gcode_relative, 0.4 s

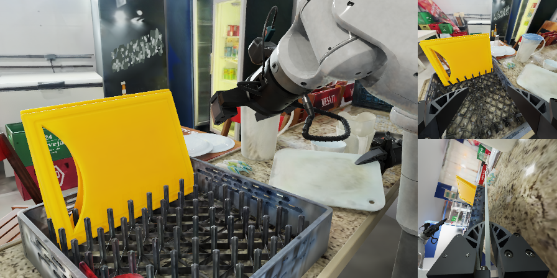R 194 -128 79, 60 77 -20, 12 -34 -93, 5. L 254 411 316, 75 -31 -58, -38 -93 0, 90. Camera -83 866 460, 64 -71 -31, -74 -67 1

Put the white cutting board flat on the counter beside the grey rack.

T1 G91 G1 X-0.3 Y-0.2 Z-7.2 A0.1 B0.2 C0.0 S0.0
